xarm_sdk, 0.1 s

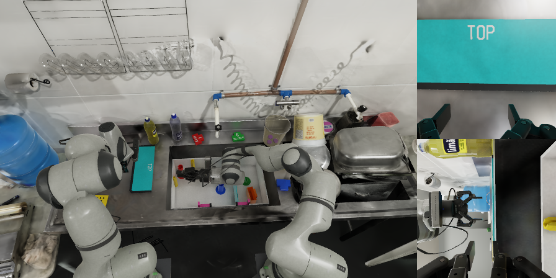R 495 146 21, 13 99 0, 0 0 -100, 30. L 551 426 45, 0 0 -100, -100 -2 0, 84. Camera -122 16 1250, 56 -3 -83, -5 -100 0
right.set_servo_cartesian([495.3, 145.7, 20.9, -90.1, 0.2, -7.6])
right.set_gripper_position(284)
left.set_servo_cartesian([551.3, 425.8, 44.6, 179.8, -0.1, -89.0])
left.set_gripper_position(806)

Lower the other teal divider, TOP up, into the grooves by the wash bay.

right.set_servo_cartesian([495.4, 145.8, 20.9, -90.1, 0.2, -7.6])
right.set_gripper_position(286)
left.set_servo_cartesian([553.0, 424.5, 43.7, 179.8, -0.2, -89.2])
left.set_gripper_position(813)
